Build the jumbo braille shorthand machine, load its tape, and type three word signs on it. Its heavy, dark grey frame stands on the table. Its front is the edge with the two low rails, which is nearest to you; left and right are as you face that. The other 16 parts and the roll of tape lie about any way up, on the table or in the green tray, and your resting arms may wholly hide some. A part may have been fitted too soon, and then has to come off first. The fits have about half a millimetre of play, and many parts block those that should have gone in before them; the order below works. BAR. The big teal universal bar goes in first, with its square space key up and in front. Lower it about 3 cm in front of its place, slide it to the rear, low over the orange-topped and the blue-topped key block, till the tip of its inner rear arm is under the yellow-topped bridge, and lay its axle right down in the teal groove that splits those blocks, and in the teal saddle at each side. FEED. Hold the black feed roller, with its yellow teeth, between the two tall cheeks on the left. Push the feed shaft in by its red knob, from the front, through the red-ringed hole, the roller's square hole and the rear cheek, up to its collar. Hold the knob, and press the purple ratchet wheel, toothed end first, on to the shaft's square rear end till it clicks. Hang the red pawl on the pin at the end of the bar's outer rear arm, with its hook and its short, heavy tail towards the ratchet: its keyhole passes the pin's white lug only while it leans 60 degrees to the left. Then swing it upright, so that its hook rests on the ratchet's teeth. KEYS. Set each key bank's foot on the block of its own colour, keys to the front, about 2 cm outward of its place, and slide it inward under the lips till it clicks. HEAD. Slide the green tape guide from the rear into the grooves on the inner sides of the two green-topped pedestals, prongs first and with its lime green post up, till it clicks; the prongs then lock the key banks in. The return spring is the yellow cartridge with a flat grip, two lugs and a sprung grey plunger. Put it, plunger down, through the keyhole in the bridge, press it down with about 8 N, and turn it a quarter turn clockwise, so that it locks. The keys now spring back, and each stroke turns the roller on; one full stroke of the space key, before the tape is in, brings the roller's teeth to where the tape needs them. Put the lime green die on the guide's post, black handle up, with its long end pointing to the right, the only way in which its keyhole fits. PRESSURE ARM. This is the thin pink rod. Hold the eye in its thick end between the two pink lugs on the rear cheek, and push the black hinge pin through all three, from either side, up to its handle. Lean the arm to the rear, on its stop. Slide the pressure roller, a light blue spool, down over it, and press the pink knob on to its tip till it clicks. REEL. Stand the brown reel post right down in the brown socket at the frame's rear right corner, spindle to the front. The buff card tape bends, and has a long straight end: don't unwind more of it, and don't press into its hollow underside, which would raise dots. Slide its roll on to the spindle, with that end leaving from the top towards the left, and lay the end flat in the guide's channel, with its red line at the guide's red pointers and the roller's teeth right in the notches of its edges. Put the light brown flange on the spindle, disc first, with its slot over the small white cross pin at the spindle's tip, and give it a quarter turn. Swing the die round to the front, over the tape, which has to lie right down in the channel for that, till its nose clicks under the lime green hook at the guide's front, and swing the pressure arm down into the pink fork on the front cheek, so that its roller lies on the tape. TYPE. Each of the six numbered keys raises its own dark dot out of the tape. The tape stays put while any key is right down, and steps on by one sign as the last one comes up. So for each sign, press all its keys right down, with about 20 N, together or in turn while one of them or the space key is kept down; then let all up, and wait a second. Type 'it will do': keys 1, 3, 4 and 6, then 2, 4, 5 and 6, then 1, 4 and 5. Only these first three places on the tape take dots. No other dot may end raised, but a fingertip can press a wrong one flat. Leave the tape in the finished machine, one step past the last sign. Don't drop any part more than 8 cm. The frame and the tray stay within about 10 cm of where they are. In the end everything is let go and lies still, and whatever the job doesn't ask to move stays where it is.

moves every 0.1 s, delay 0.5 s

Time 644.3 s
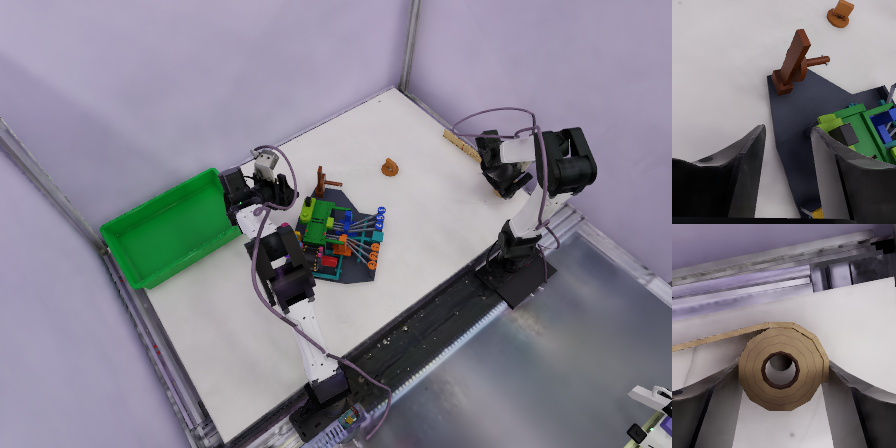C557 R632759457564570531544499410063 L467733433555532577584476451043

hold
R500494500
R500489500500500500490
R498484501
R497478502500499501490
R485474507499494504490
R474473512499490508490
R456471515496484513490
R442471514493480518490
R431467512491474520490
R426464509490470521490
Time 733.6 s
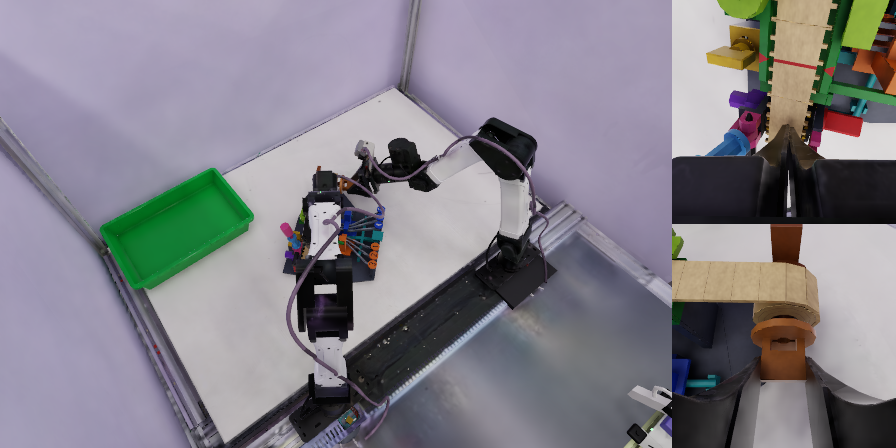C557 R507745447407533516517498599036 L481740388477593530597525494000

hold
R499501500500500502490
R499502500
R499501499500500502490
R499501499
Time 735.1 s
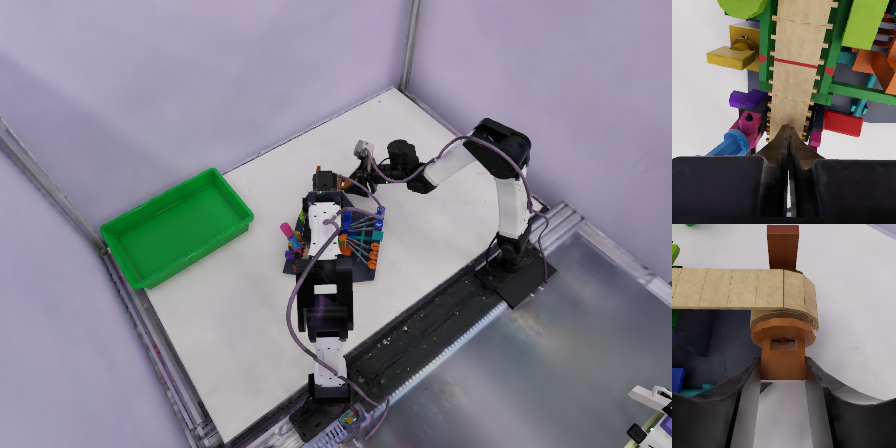C557 R505746448406529517517498599036 L481740388477593530597525494000

R502502500
R501502500
hold
hold
R499501500
R497500500500500501490
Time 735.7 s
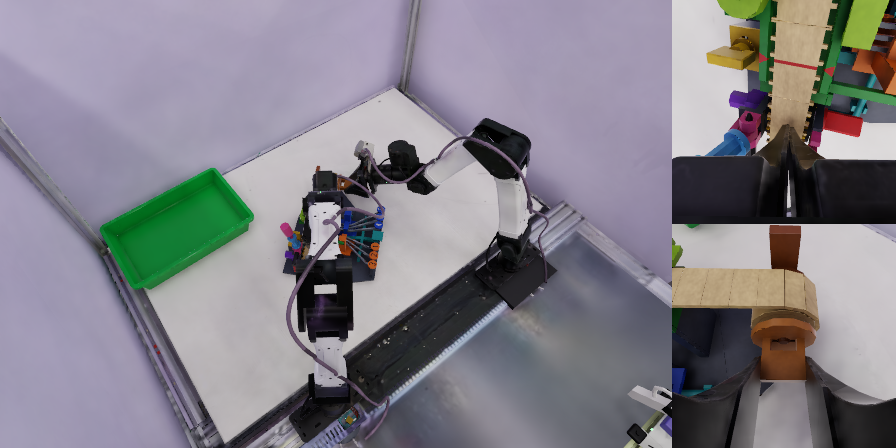C557 R505746447406528517517497599036 L481740388477593530597525494000

R496501501
R495501501
R494500501
R493499502
R493499502
R494499502
R494499501
R495499501
R495499501
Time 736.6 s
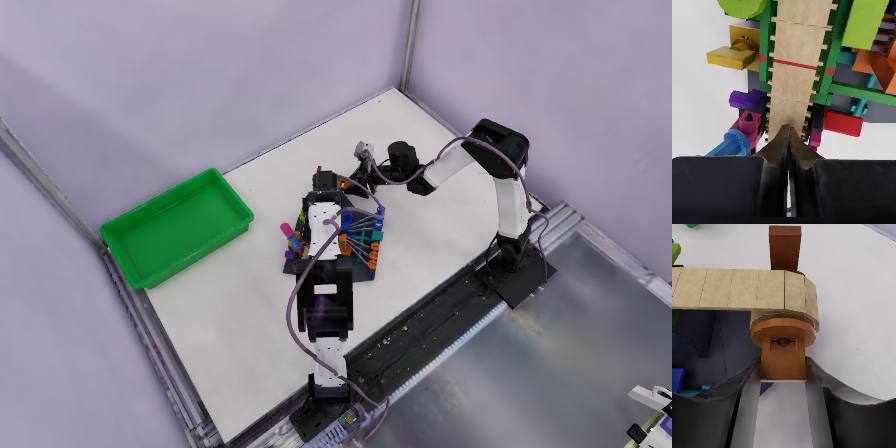C557 R505746448405528517517497599036 L481740388477593530597525494000

R495499501
R496499501
R497499501
hold
hold
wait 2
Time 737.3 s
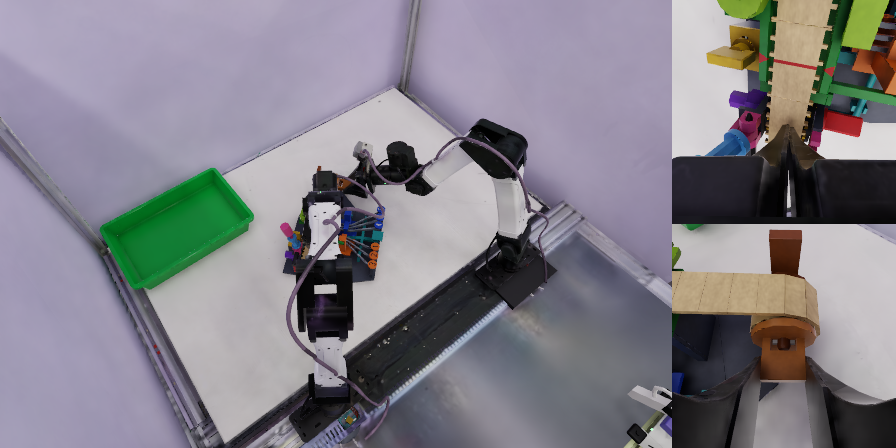C557 R503746448405527517517497599036 L481740388477593530597525494000

L499502499
L499504499
R501500501498501501490 L499504499
R502501501496501501490 L499504499
R502501501494501501490 L499504499
R502501501493501502490 L499504499
R502501501489500502490 L499504499
R502501501485499503490 L499503499
R502501501482499504490 L499503499
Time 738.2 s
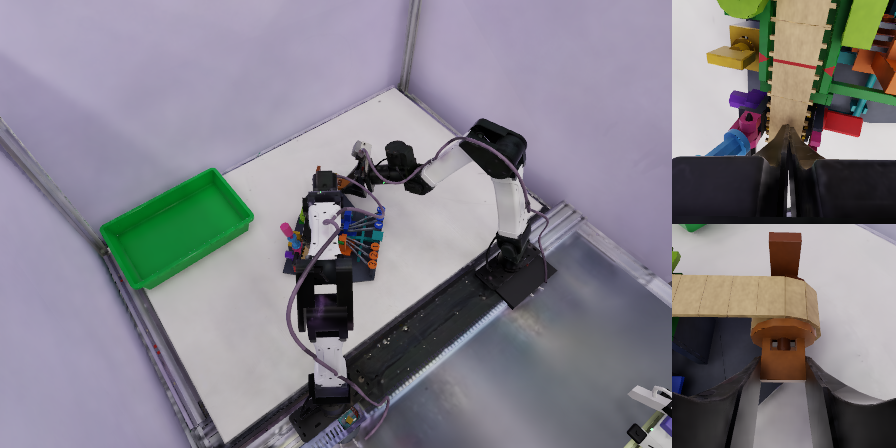C557 R503746448405527517517498599036 L481740388477593530597525494000

R502501500480498505490 L499503499
R502500500477499505490 L499503499
R502500500476499505490 L499503499
R502500500475499505490 L499503499
R502500500474498506490 L499503499
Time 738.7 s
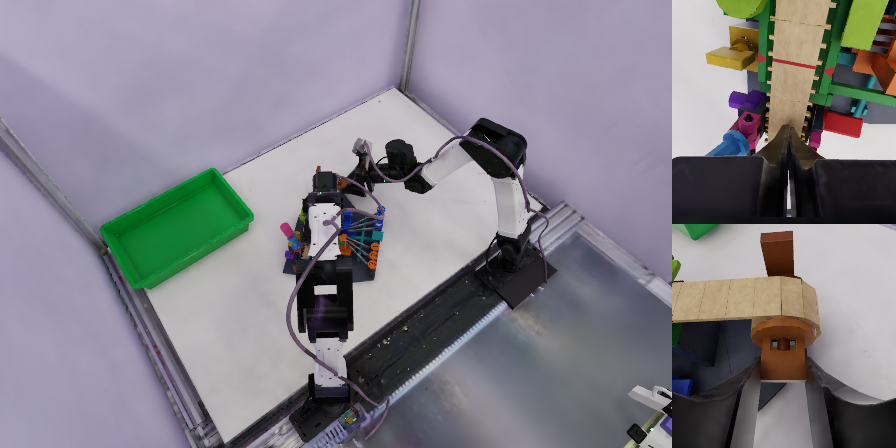C557 R503746448405528515518509598036 L481740388477592531597525495000

R502500500474498506490 L499503499
R502500500474499506490 L499502499
R502500500474499506490 L499502499
R502500500475499506490 L499502499
R502500500475499506490 L499502499
